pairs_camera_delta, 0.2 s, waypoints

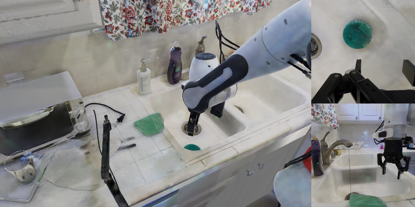R 158 108 979, -1 77 64, -35 59 -73, 67. Camera 957, 0 -77 -64

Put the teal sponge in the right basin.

position x=+8 y=-2 z=+22 rotation rx=+0.8 ry=-17.3 rz=-14.9 grip=+17
